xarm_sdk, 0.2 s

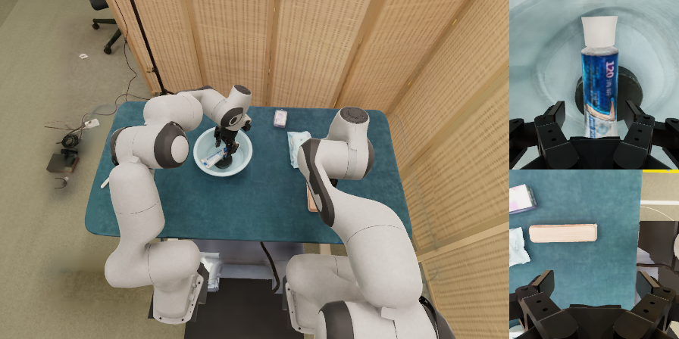R 326 -255 304, -4 -2 -100, -100 -2 4, 85. L 557 143 61, -27 27 -92, -72 -70 0, 62. Camera -129 -24 1196, 46 1 -89, 6 -100 2
right.set_servo_cartesian([326.0, -254.7, 303.7, 177.9, -0.8, -88.9])
right.set_gripper_position(850)
left.set_servo_cartesian([556.8, 143.0, 60.9, 180.0, 22.4, -45.9])
left.set_gripper_position(620)

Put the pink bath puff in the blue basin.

left.set_servo_cartesian([557.4, 142.9, 72.1, 180.0, 22.3, -45.5])
left.set_gripper_position(850)
